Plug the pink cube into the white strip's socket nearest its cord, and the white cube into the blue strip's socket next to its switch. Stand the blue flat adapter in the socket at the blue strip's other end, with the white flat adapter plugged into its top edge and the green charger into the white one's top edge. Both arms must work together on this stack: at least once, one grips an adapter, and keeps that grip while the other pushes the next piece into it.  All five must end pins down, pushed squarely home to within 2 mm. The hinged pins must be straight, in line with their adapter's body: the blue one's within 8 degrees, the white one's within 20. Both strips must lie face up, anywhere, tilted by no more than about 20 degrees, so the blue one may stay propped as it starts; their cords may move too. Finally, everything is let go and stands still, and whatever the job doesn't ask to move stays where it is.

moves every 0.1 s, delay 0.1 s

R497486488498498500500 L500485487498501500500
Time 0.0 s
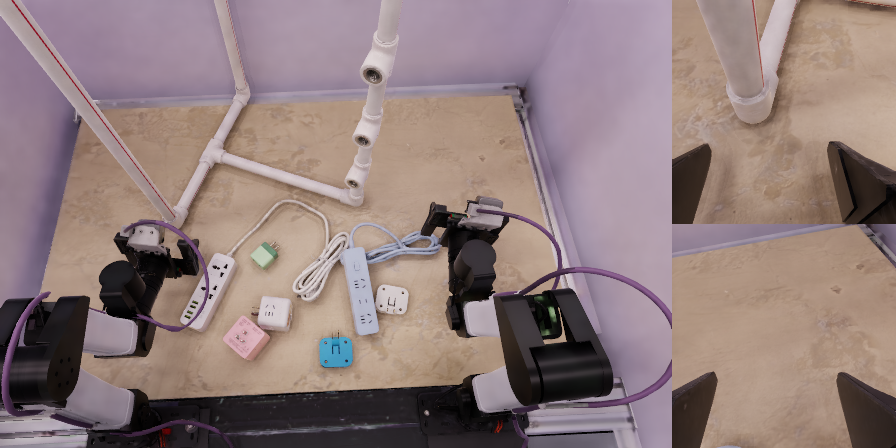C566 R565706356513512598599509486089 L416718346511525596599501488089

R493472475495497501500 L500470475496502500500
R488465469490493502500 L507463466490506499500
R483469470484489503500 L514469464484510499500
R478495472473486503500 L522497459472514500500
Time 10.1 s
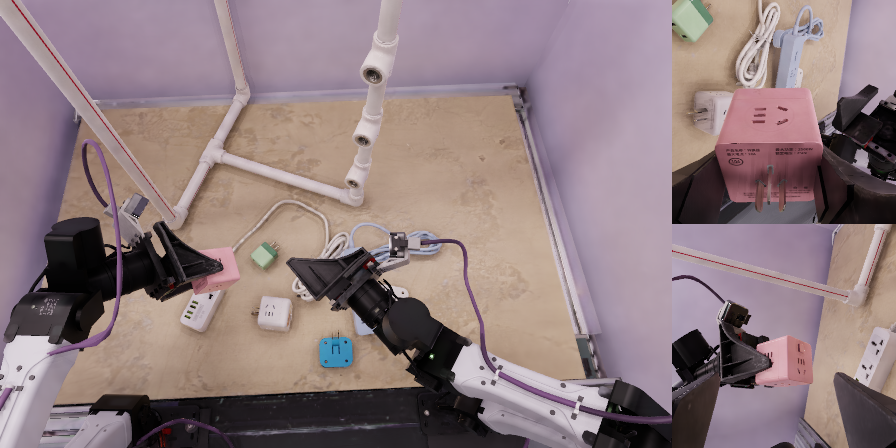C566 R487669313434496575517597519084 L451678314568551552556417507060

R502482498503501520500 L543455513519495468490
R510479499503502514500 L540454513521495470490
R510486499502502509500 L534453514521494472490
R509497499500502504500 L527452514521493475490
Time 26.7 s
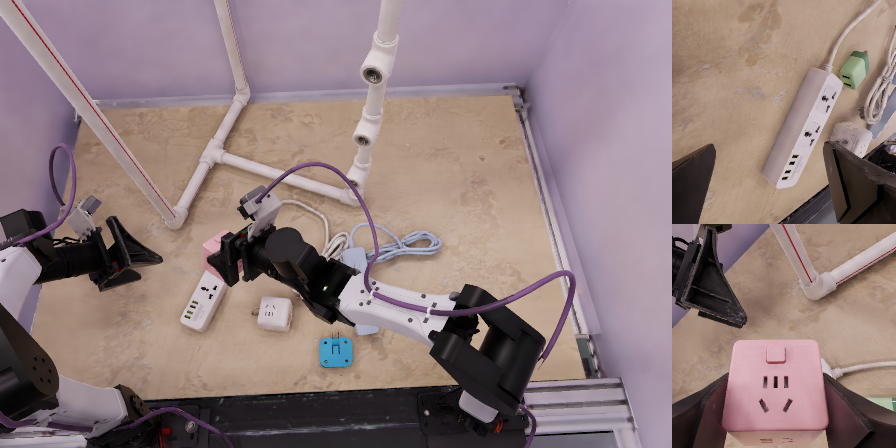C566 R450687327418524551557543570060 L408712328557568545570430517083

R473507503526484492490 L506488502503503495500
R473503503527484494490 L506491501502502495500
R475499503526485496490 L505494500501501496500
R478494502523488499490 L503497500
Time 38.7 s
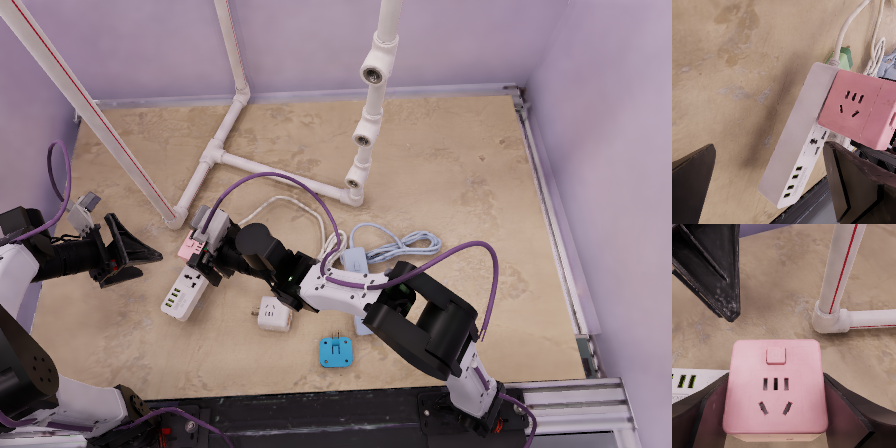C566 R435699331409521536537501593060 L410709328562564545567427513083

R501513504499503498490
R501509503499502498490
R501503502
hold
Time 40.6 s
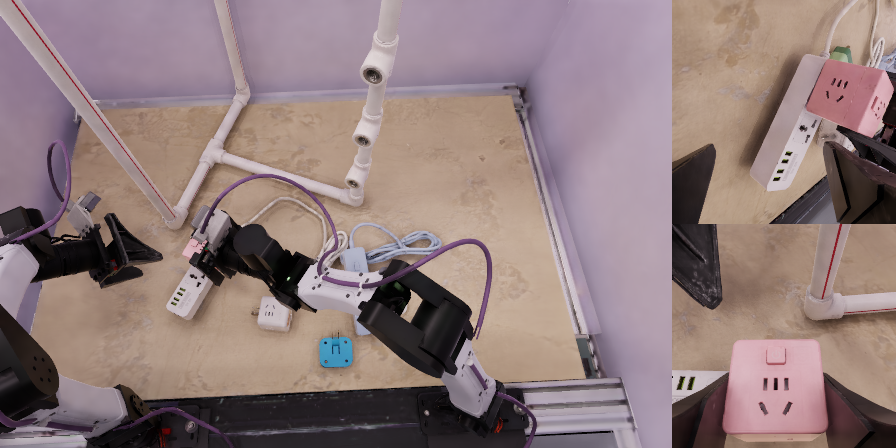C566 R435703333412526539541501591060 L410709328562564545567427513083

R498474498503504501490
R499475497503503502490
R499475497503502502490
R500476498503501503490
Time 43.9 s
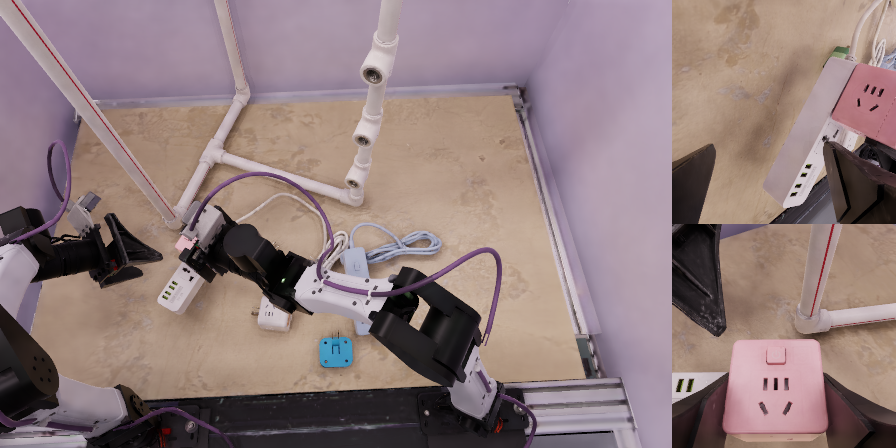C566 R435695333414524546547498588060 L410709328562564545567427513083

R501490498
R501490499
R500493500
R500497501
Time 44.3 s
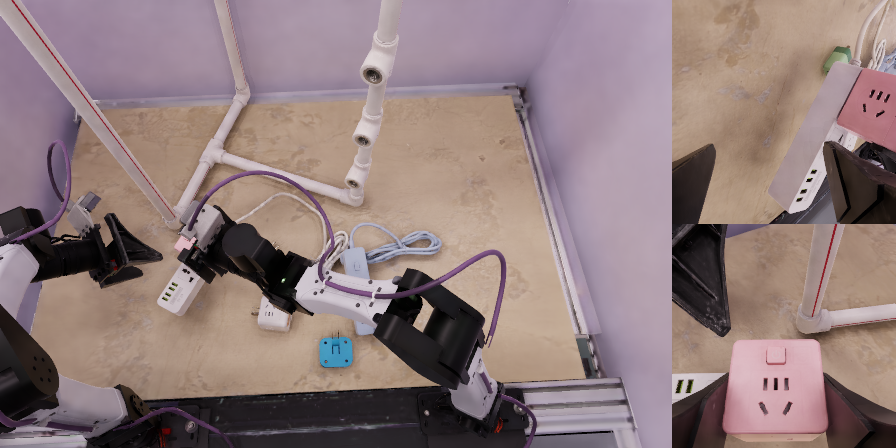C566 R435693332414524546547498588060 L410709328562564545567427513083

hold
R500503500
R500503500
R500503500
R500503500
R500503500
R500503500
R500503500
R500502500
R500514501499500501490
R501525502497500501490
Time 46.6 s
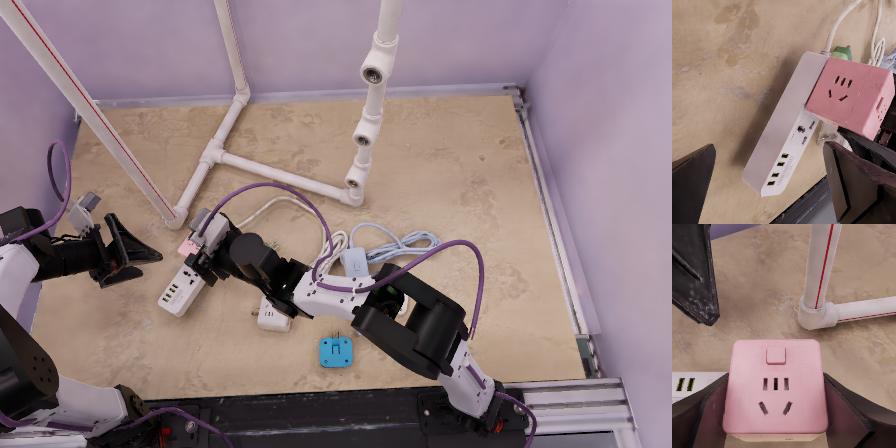C566 R434702333414520546547501588060 L410709328562564545567427513083

R506530499495499498490
R506526499495499498490
R506525499495500499490
R506526499495500498490
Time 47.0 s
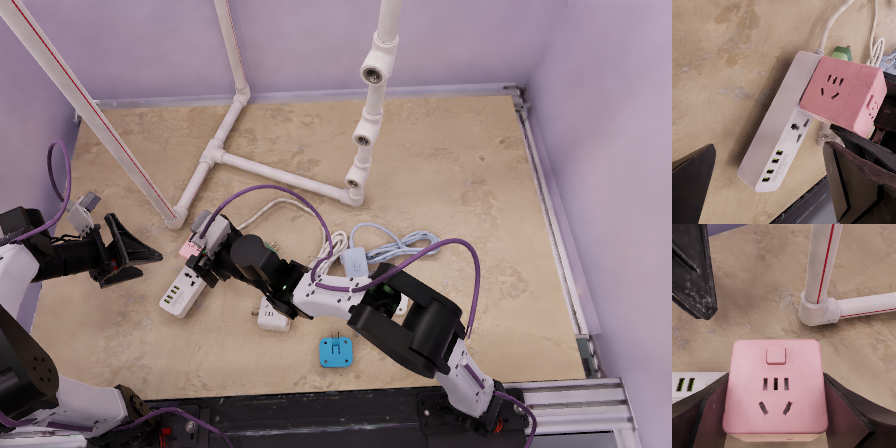C566 R434704333414520546547502588060 L410709328562564545567427513083

R506526499495499498490
R506525499495499498490
R504518499496499498490
R502507500
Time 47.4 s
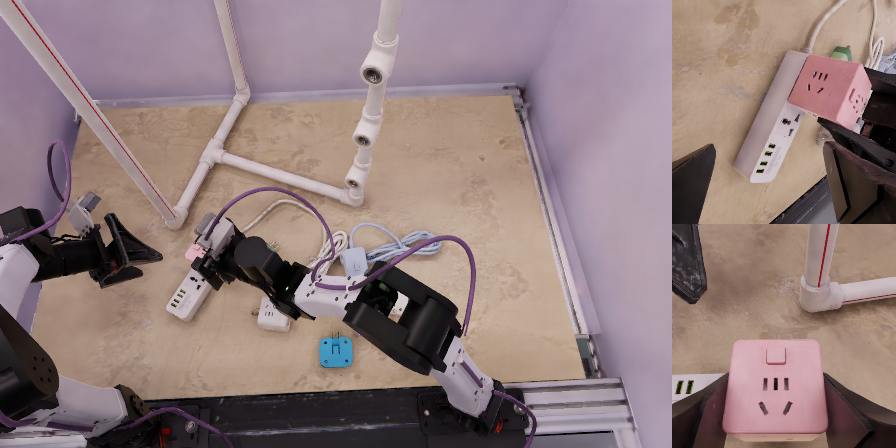C566 R435709333414523545547503588060 L410709328562564545567427513083

R501504499
R500503499
R500503499
R500504499
R500503499
R500503499
R500503499
R500503499
R501503499
R500503499
R500501499
R500499500500500500490
R500499500500500500522
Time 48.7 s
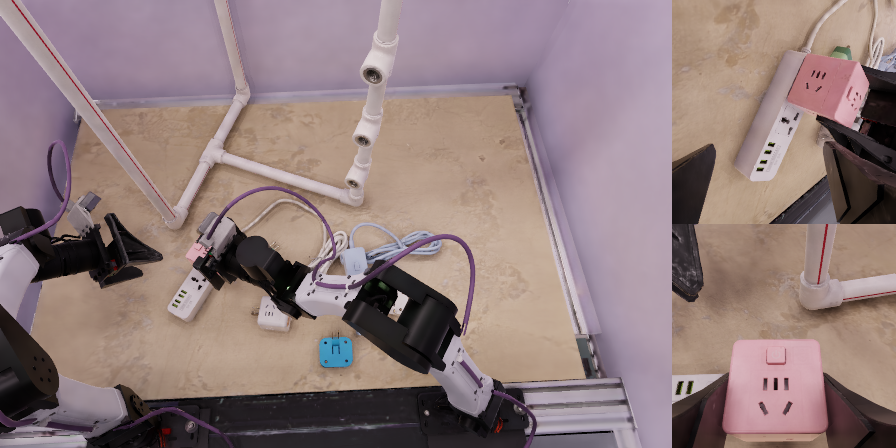C566 R435709333413523545547505588060 L410709328562564545567427513083

R500499500500500500522
R500500500500500500519
hold
hold
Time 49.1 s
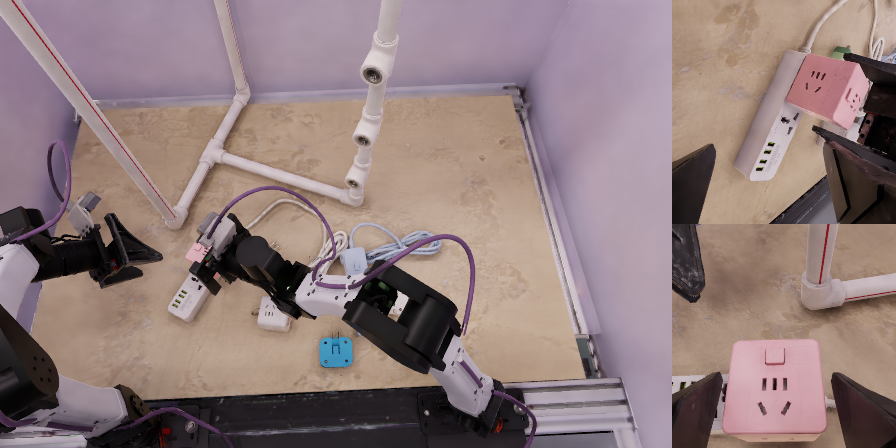C566 R435709333413523544546505588081 L410709328562564545567427513083

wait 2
R511493495 L506494494501507504500
R522487489 L511488488503514508500
R532480483 L517483482505520512500
R535466482 L519477481508524515500
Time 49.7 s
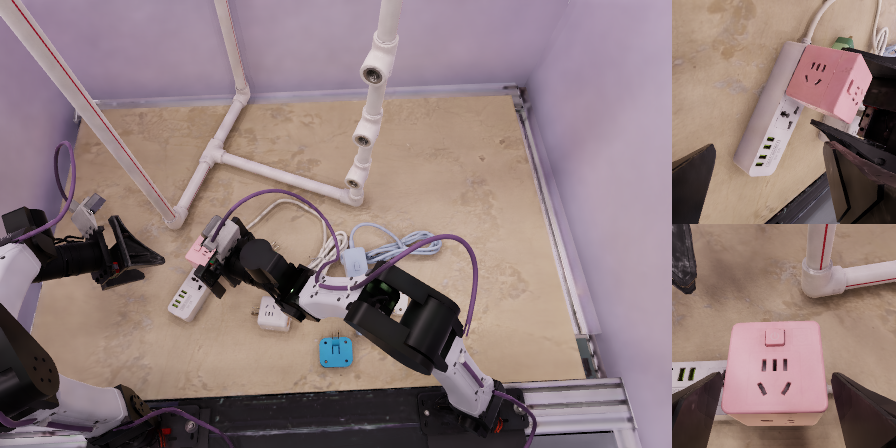C566 R439711331414526544547506588081 L412709326564566541569428509083

R536458494505500503500 L516475483510523515500
R538462503507499502500 L513477485509521514500
R538473510507499500500 L510483486507518512500
R534479518509499499500 L509485487506517511500
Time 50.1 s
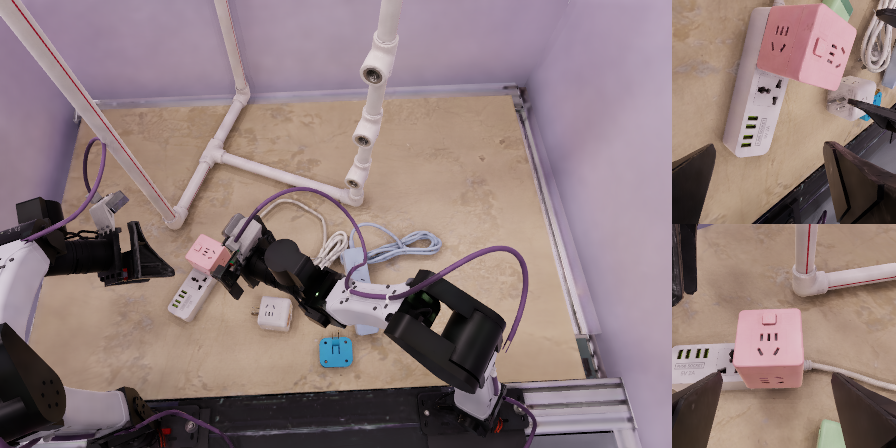C566 R449701330413521545547505588081 L419704321564570531576436489083

R527478523510497499500 L510485487506517511500
R523476527511496499500 L510483488507517511500
R520475531513496499500 L511483488508518510500
R514472534514496500500 L511483488508517510500
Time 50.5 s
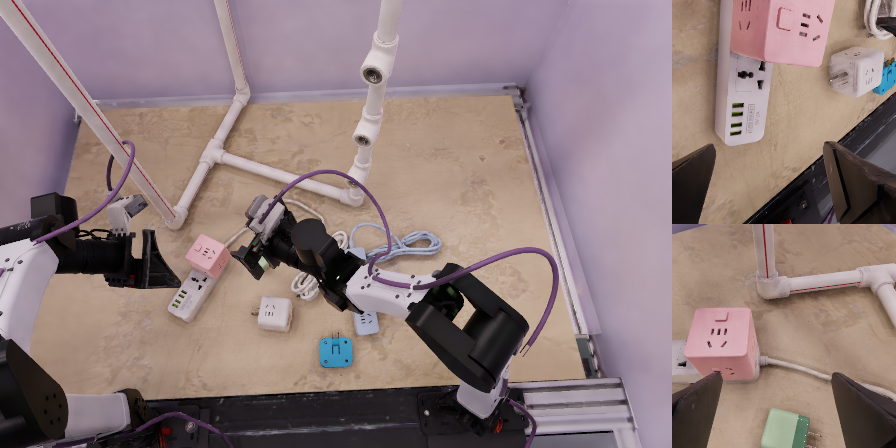C566 R458697339414519547548499588081 L423702316563574523578442474083

R509468536516496501500 L511484488508517510500
R517476529517496501500 L512484488508518510500
R529491520518496501500 L512484488509518510500
R533504511516497499500 L511485489509517509500
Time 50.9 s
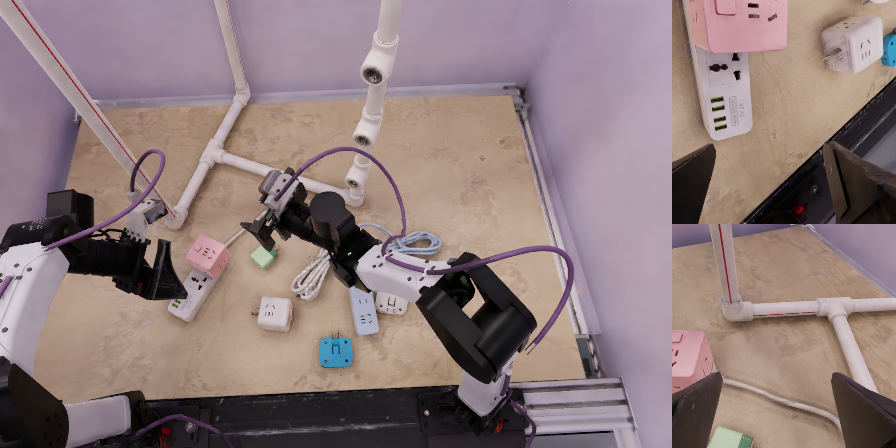C566 R464689350413510548547489587081 L428699312561578516576450458083

R536513496516497499500 L510487489509516509500
R534512485517497499500 L510487490508516509500
R534510477518497500500 L511487490508516509500
R523500483516497501500 L514487488509519510500
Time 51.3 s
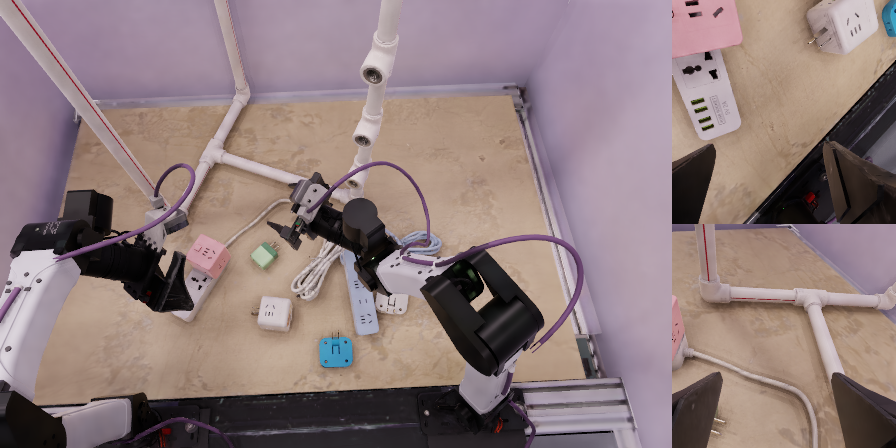C566 R476695350413506548546479586081 L433697308558581510570457444083

R512488492514498502500 L516486486511521510500
R502481498511498502500 L519486485512523510500
R501488498507499501500 L519486485512524510500
R502494498504500500500 L519487487512524510500
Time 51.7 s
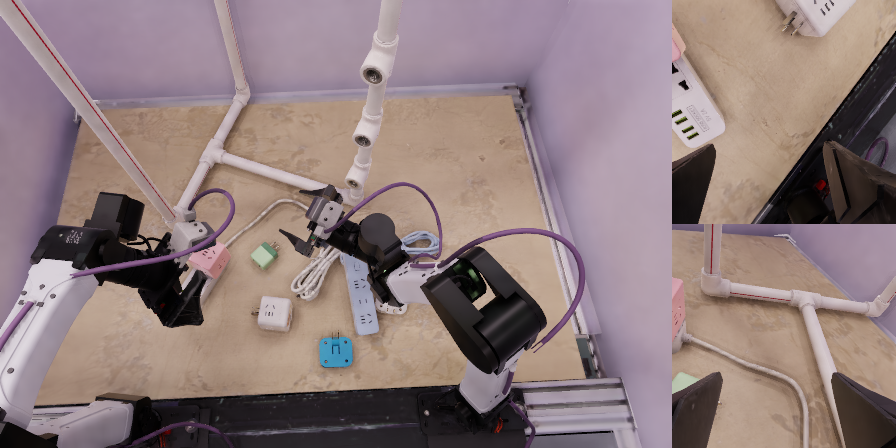C566 R480694348412499547545472585081 L440696303553585503559466426083

R502496498 L518488488512523510500
R502498498 L518489488512523510500
R502499498 L518490488512523509500
R501498499 L519490489512523508500
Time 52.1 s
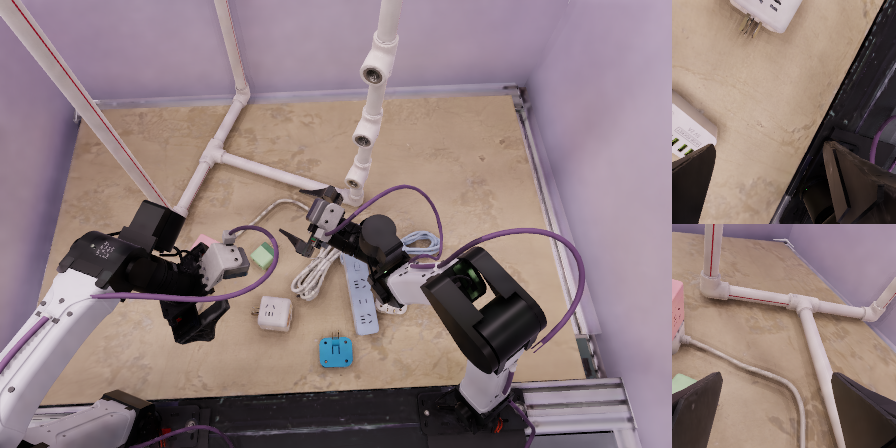C566 R480694348412498547545470584081 L447695297545589496539476411083

R501497500 L520491491513523508500
L521491492513523507500
L522493492513523507500
L522495494512523507500
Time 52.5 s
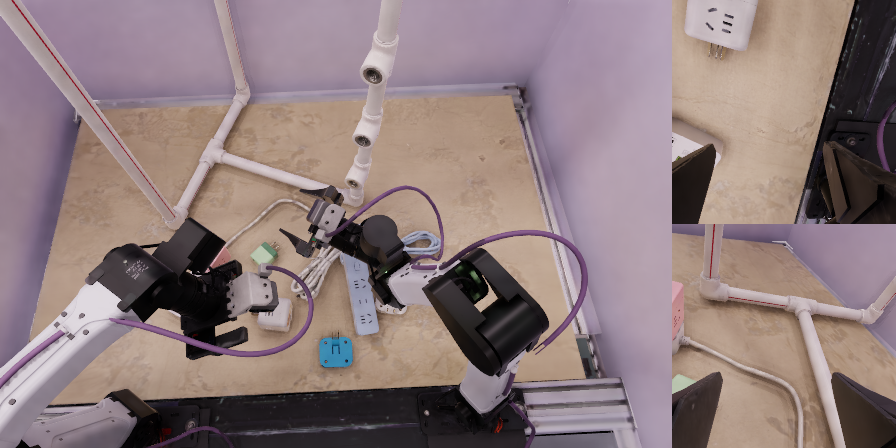C566 R480693348412497547545469584081 L455694291538592493516486402083

L523497495512523507500
L524498496512523507505
L525498497513523506505
L526498498513524505500
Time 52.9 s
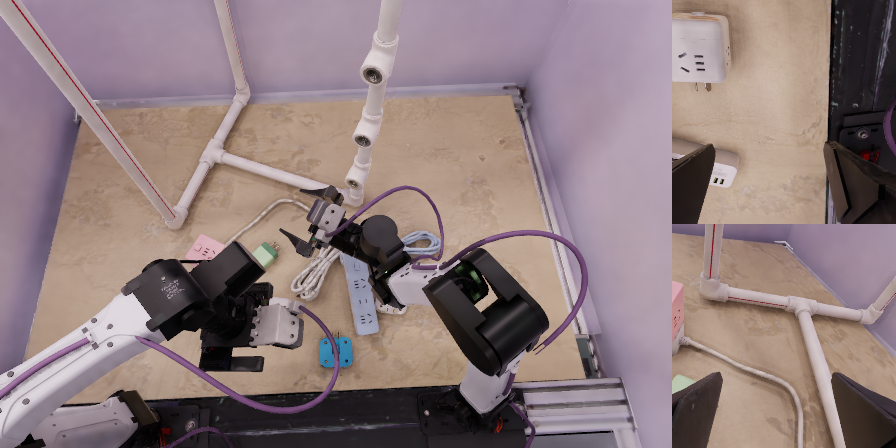C566 R480693348412497547545469584081 L462695286528595490491492401085

L527498499513524504500
L529499500513524503500
L531500500513525503500
L532501501512525503500
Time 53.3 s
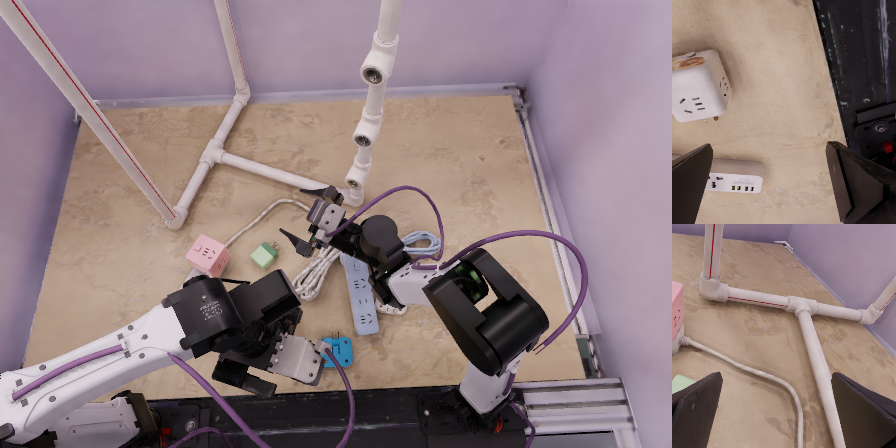C566 R480693348412497547545469584081 L468697283520598490469497405087

L533501502512525502500
L533503502512525502500
L533503502512526501500
L533504503512527501500
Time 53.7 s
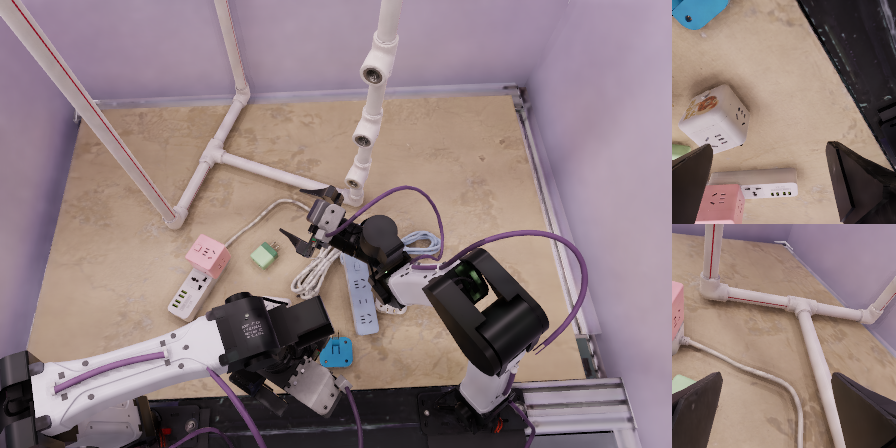C566 R480693348412497547545469584081 L476701280511599493444500417087

L534505504512527501500
L534506505512527501500
L534507505512527501500
L533508506512527501500
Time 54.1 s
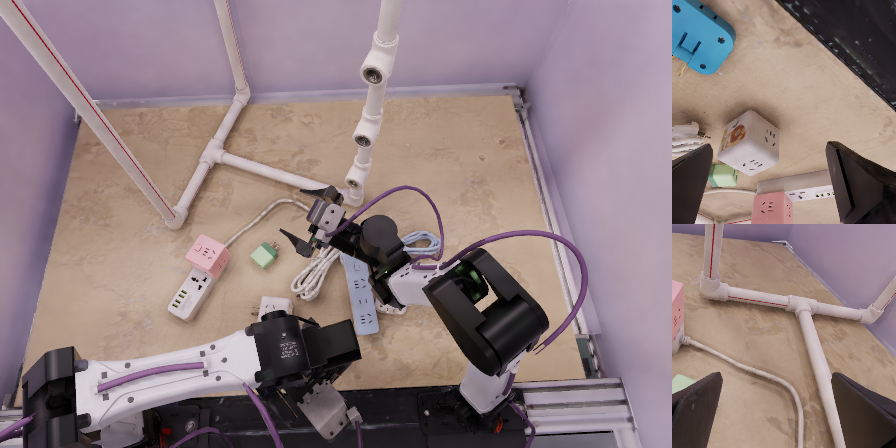C566 R480693348412497547545469584081 L484705278504600497424501435087

L533508507512528501500
L533509508512528501500
L533509509511528501500
L527504509509521499500
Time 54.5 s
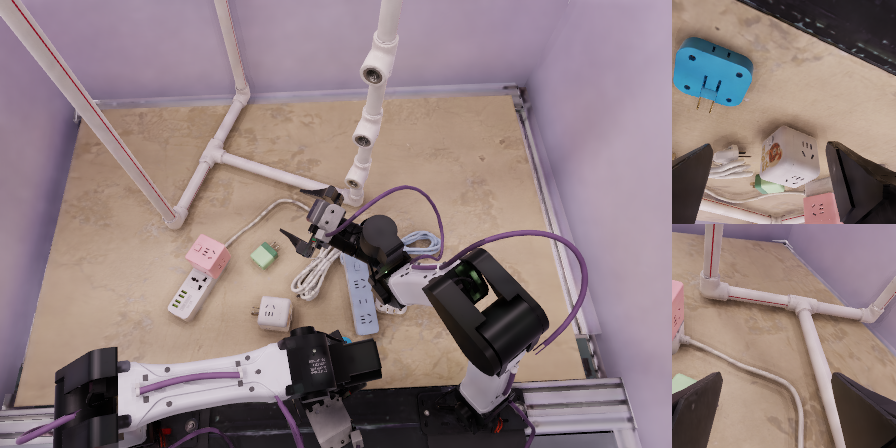C566 R480693348412498547545469584081 L490711279499600503410500457087

L525503510509520499500
L523502510509518499500
L523503509509518499500
L520502506507514499500
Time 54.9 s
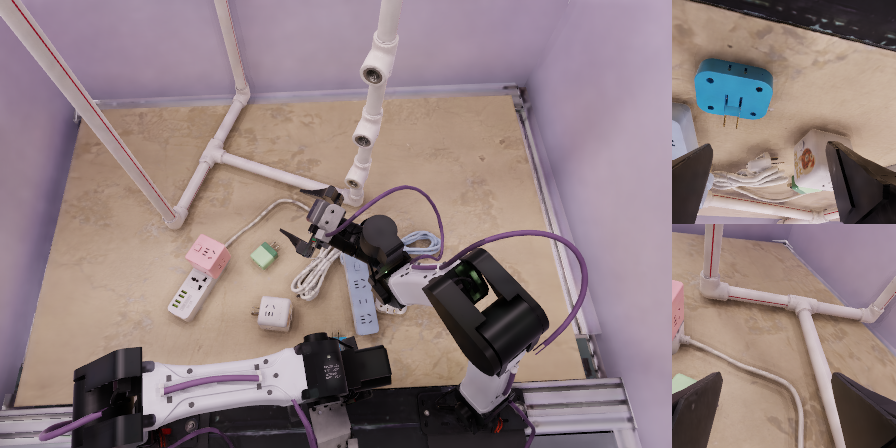C566 R480693348412498547545469584081 L494714280498600508404500474087

L518500507507512499500
L516498507506511499500
L516499507506511499500
L516500507506511499500
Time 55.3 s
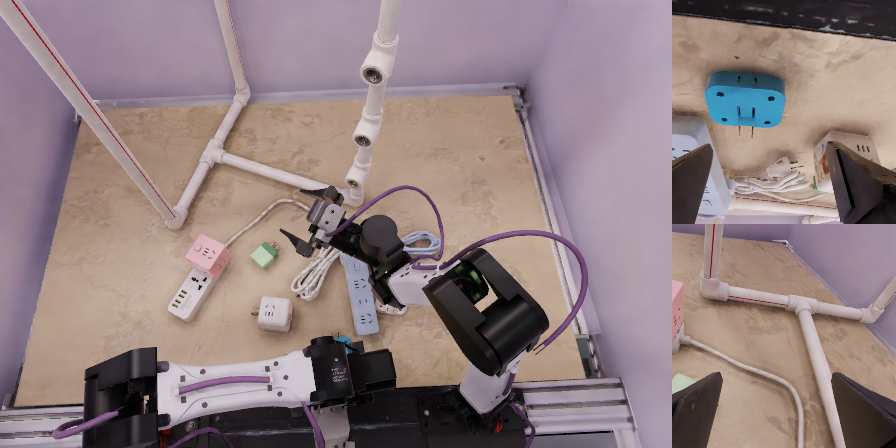C566 R480693348412498547545469584081 L497716281497599510401499483087

L517500506507511499500
L516500506507511499500
L513499505506508499500
L511497504505506499500
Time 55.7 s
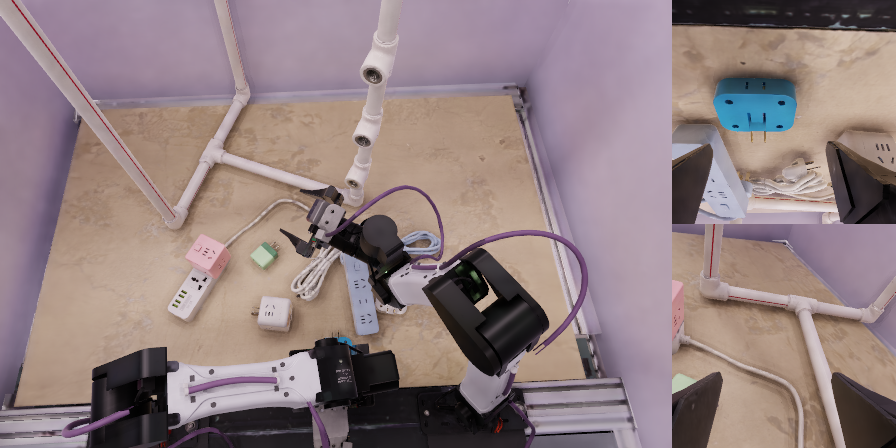C566 R480693348412498547545469584081 L499719282497599513400498493087

L509496504504504499500
L507496503504502499500
L507495503504502499500
L507495503504501498500
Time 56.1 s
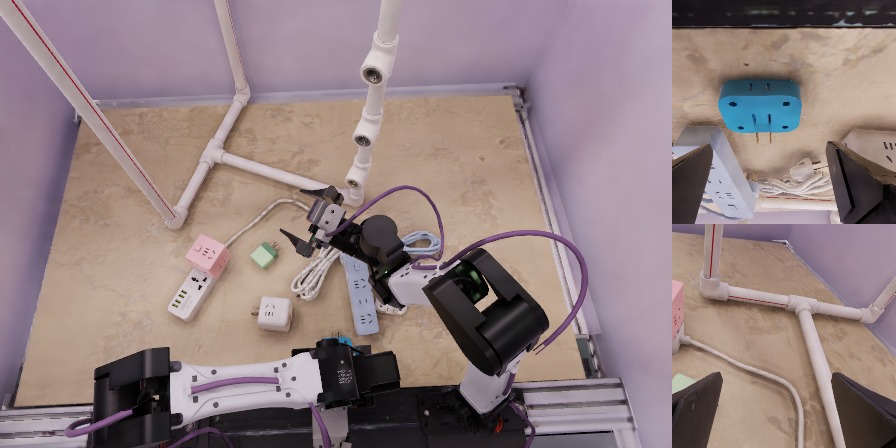C566 R480693348412498547545469584081 L500719282497599514400498496087

L507495503503501498500
L506496502
L504497502
L502499501
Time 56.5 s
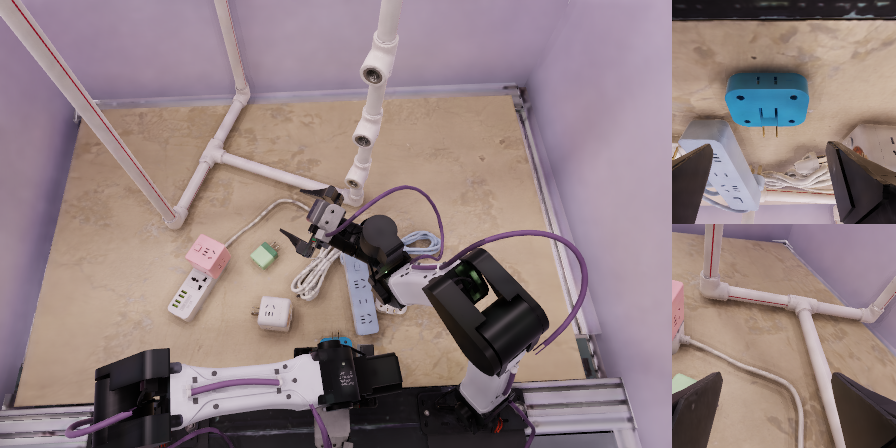C566 R480693348412498547545469584081 L501718283499599516400499497087

hold
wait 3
L500509501
L500516502499500501500
L500522503
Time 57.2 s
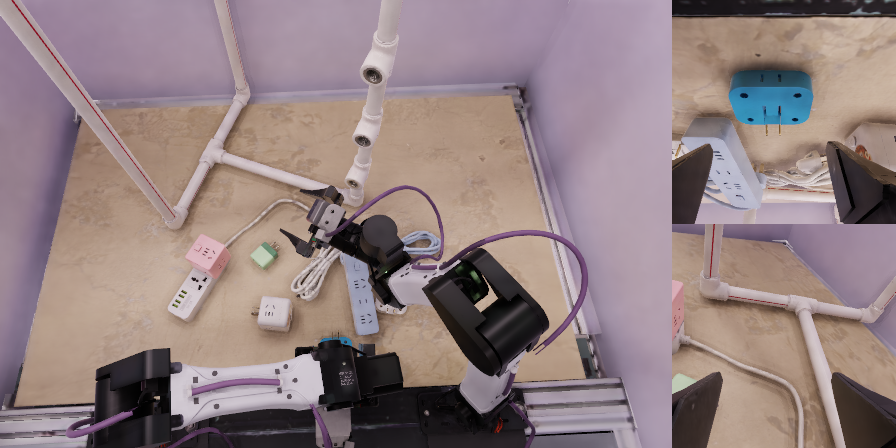C566 R480693348412498547545469584081 L502718283500599517400500497087

L496524503
L494523503
L492520504
L492518504
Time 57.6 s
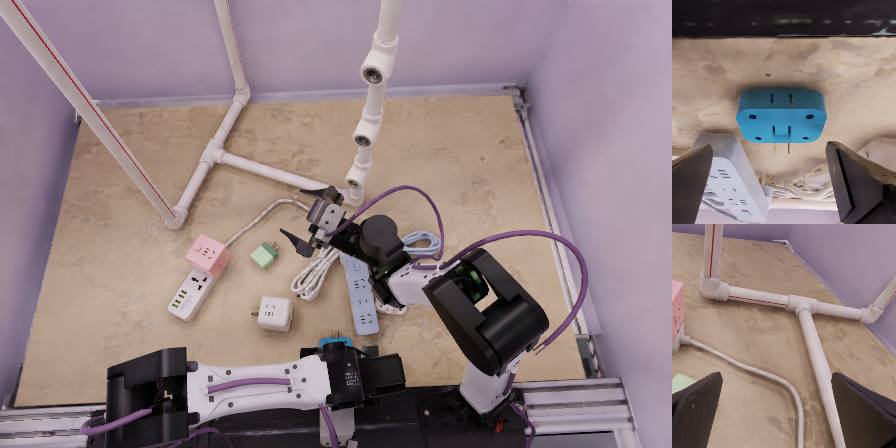C566 R480693348412498547545469584081 L504723284500599517400500498087

L492517504499499503500
L491517503499499503500
L491517504499499503500
L490514504499499503500
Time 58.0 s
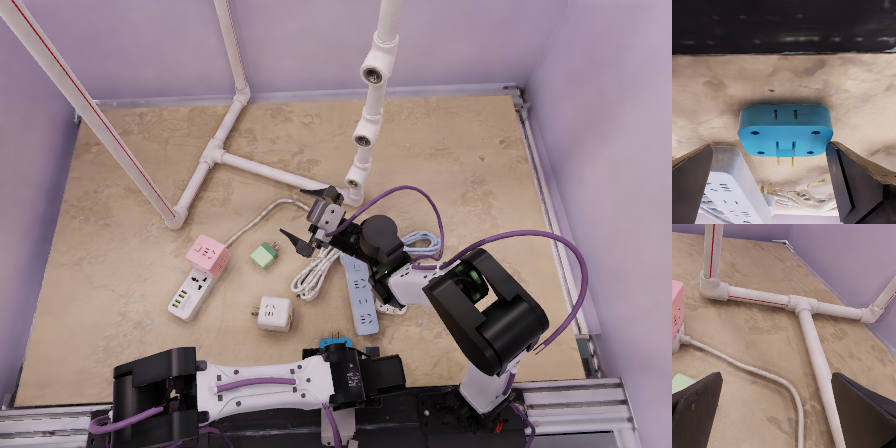C566 R480693348412498547545469584081 L504726284500599517400500499087

L489511504499499503500
L489509503499499503500
L488508503499499503500
L488508502499499503500
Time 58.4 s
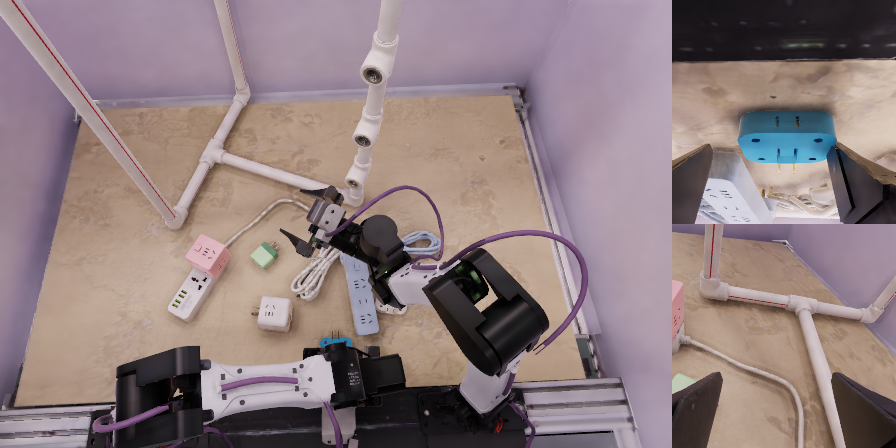C566 R480693348412498547545469584081 L505727284500599517400500499087

L488508502499498503500
L490506502499498503500
L495503501
L497501500
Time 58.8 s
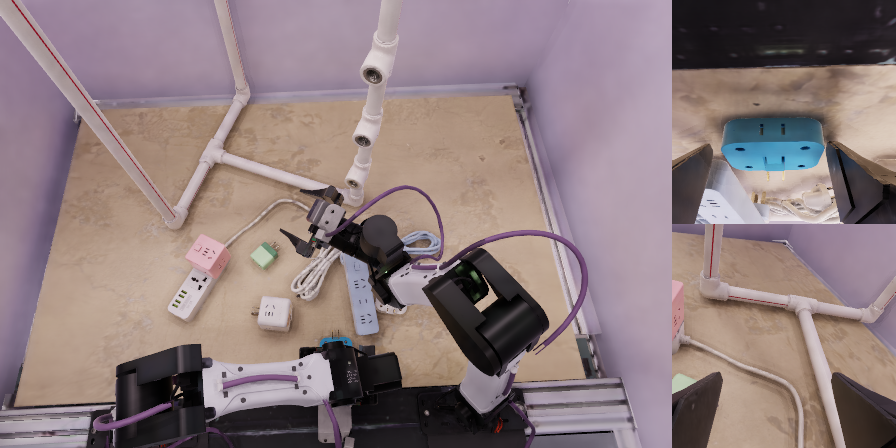C566 R480693348412498547545469584081 L502729285498599517400498498087

L498501499
L498501499
L498501499
L499501499
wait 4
L500500499500500500464
L499500499500500500464
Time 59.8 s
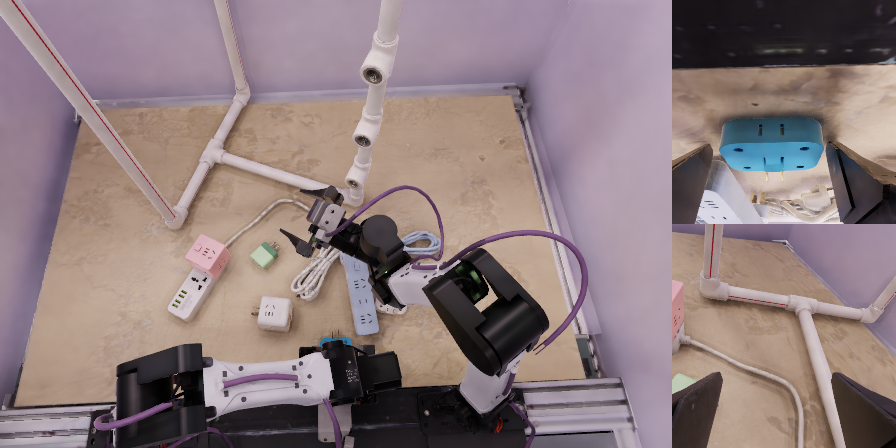C566 R480693348412498547545469584081 L502729285498599517400498498083

L499500499500500500473
L499500500500500500487
L499500500500500500487
L499500500500500500487
L499500499
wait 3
L496490499499496498490
L492479498497491497490
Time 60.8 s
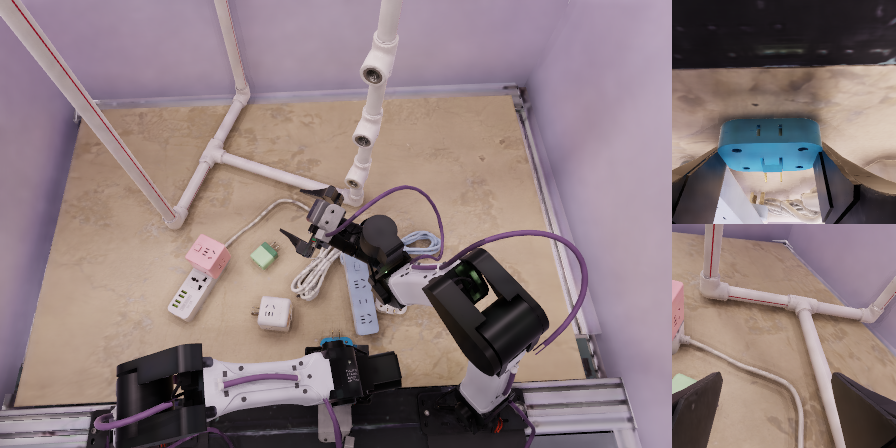C566 R480693348412498547545469584081 L502729285498599517400498498065

L486476496495485494490
L484474495493480491490
L483473496493477488490
L484474496493475487490
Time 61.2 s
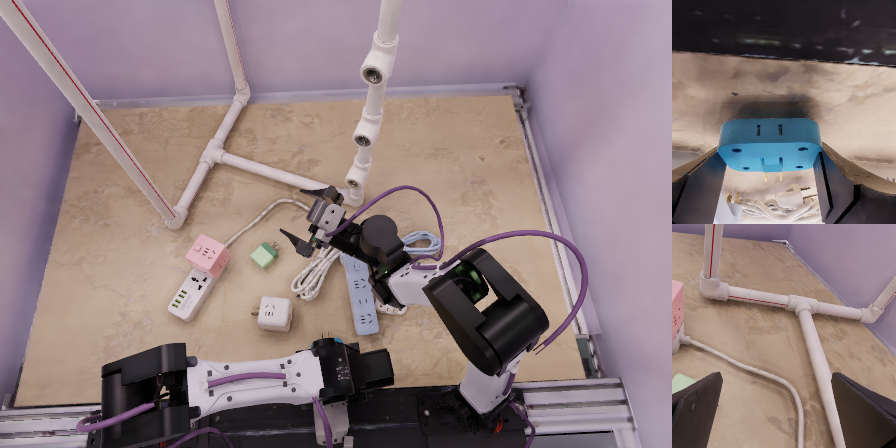C566 R480693348412498547545469584081 L497726283499599512401500484065

L485476495493475487490
L487478496492474487490
L488477496492474486490
L490477498492474486490
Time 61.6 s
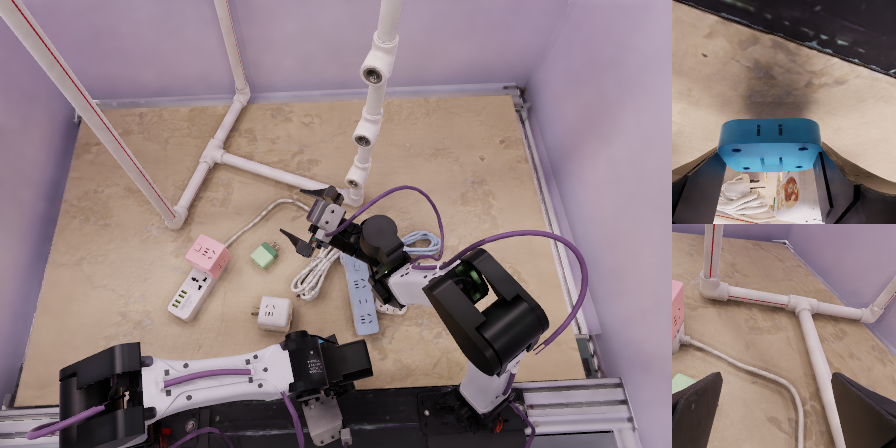C566 R480693348412498547545469584081 L489722282504600506408506461065

L491476499492475485490
L493475499492475485490
L493475500491475485490
L493474501491475485490
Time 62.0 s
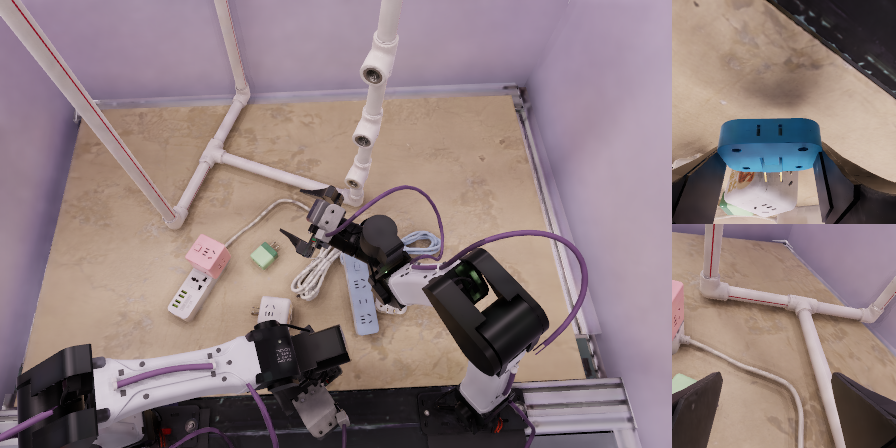C566 R480693348412498547545469584081 L483717282512599501422510438065

L493473503491475485490
L492473504491476485490
L493472505490476486490
L492472505489477486490
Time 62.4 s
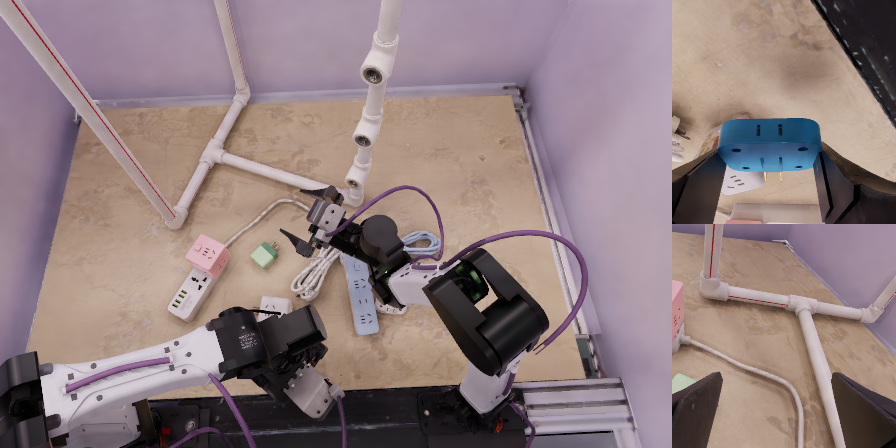C566 R480693348412498547545469584081 L478712283522597498439513422065

L493471506489478487490
L493471507489478487490
L495469508488479487490
L497468510488479486490
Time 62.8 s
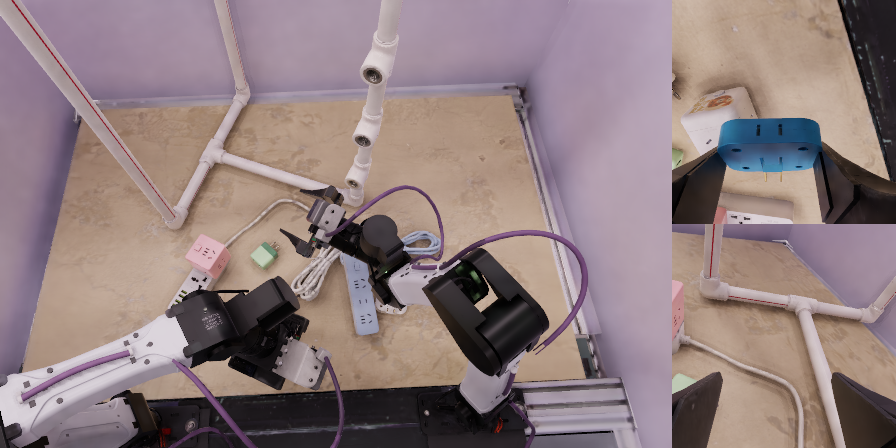C566 R480693348412498547545469584081 L473705287534594496464509407065

L501464513488479485490
L506459516490480483490
L511455519490480482490
L513454520491481481490
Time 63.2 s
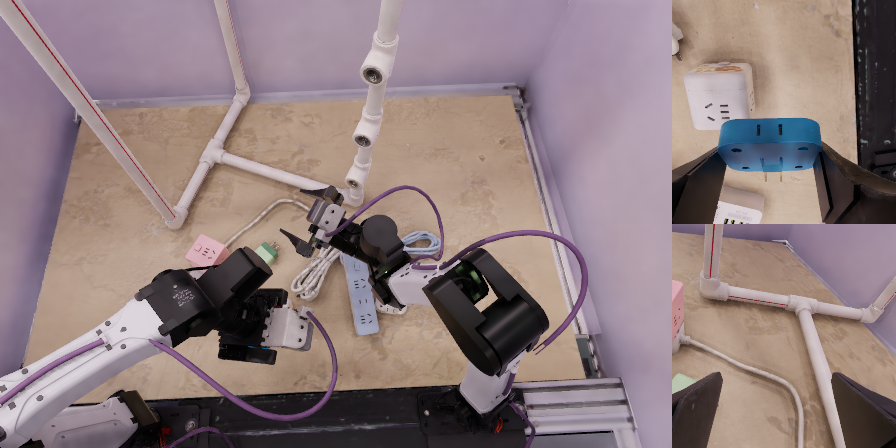C566 R480693348412498547545469584081 L469700291543590494489499401065

R513500493496501498500 L514457519491483483490
R527501487493503497500 L515461517492486484490
R539501480489505495500 L516464516493487485490
R531500482491504497500 L515472511495492488490
